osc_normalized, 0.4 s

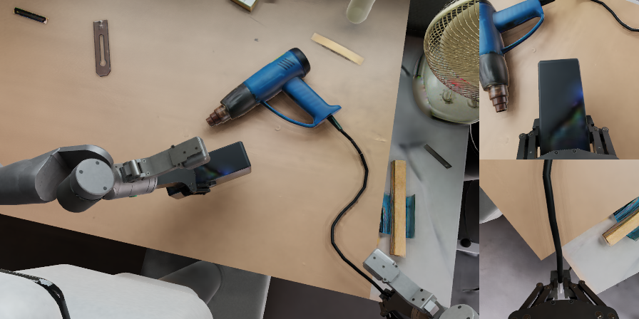R 116 -455 29, 5 16 -99, 83 -55 -4, 7. L 290 -34 132, 35 -55 -76, -85 -53 -1, 57. Camera 182 -166 857, 19 9 -98, 21 -98 -5

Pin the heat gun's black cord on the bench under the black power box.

[0.215, 0.234, -0.026, -0.032, 0.099, 0.003, 1.00, -0.199, -0.204, -0.080, -0.002, -0.005, -0.096, 0.56]
